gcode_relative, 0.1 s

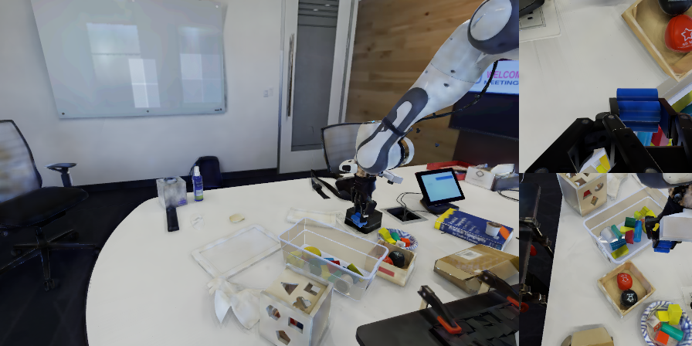R 577 -5 171, 1 -4 -100, -99 17 -2, 42. Camera -151 621 662, 89 -29 -35, -30 -95 1

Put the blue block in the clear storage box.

G91 G1 X-2.2 Y8.1 Z0.5 A0.4 B-0.2 C0.1 S2.1
